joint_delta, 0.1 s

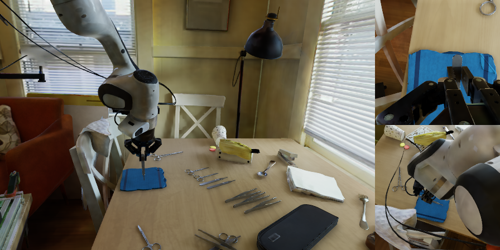R joints 18 18 5 -138 61 158 69, 471 225 72, 7 41 -91, 98 -21 -1, 12. Camera 252 -579 432, 43 86 -27, 90 -44 3

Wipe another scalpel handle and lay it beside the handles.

R497512507506507518501488
